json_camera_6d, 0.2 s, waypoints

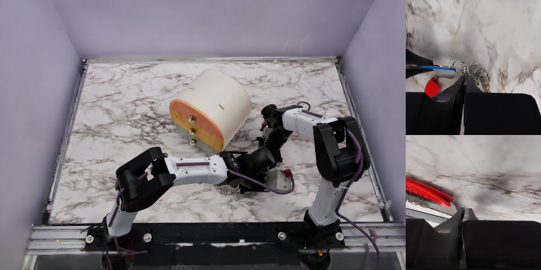R 198 128 1007, -30 67 68, 95 27 16, 3. L 177 175 962, 59 38 72, -12 92 -38, 4. Camera 965, 0 -49 -87
{"right": {"position": [0.198, 0.128, 1.007], "rotation": [0.078, -0.697, 0.713, 0.951, 0.266, 0.156], "gripper": 0.003}, "left": {"position": [0.177, 0.175, 0.962], "rotation": [0.800, -0.138, -0.584, -0.121, 0.916, -0.382], "gripper": 0.004}}

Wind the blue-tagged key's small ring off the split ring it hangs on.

{"right": {"position": [0.201, 0.131, 1.008], "rotation": [0.076, -0.693, 0.716, 0.955, 0.257, 0.147], "gripper": 0.000}, "left": {"position": [0.183, 0.179, 0.962], "rotation": [0.760, -0.151, -0.632, -0.142, 0.910, -0.388], "gripper": 0.000}}
